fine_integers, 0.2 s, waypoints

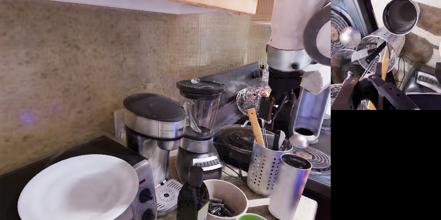R 425 -111 301, 2 -31 -95, 25 92 -29, 74. Camera 292 505 527, 62 -70 -35, -74 -67 3
42473,-11073,30105,3776,30243,-4734,7412

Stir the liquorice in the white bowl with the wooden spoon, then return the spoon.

45831,-13432,31418,5853,29294,-5390,7394
